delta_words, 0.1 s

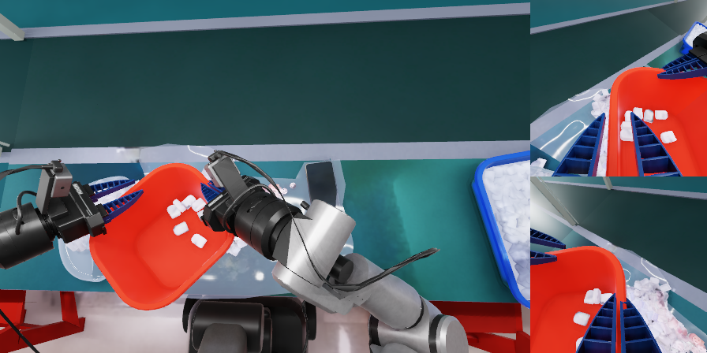R -163 579 99, -69 58 44, 69 34 64, 4. L -312 560 91, 68 56 47, 70 -30 -65, 31. Camera 867, -8 98 20, 100 8 0

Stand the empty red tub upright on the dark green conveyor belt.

R right 1 up 2 away 2 tipaway 0 close 4 L right 0 close 1
